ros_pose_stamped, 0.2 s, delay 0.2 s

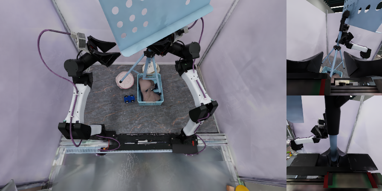R 323 -1 575, 3 93 37, 99 -6 8, 18. L 286 157 569, 39 -81 44, -91 -41 5, 75. Camera -192 12 971, 50 0 -87, 4 -100 2
right_pose: {position: {x: 0.3233, y: -0.0010, z: 0.5747}, orientation: {x: -0.387, y: -0.409, z: -0.618, w: 0.548}}
right_gripper: {position: 0.0183}
left_pose: {position: {x: 0.2864, y: 0.1568, z: 0.5695}, orientation: {x: 0.458, y: -0.269, z: 0.704, w: 0.471}}
left_gripper: {position: 0.0748}

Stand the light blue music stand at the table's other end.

right_pose: {position: {x: 0.3766, y: -0.0522, z: 0.5444}, orientation: {x: -0.439, y: -0.378, z: -0.636, w: 0.510}}
right_gripper: {position: 0.0000}
left_pose: {position: {x: 0.2784, y: 0.1597, z: 0.5639}, orientation: {x: 0.470, y: -0.282, z: 0.693, w: 0.469}}
left_gripper: {position: 0.0749}
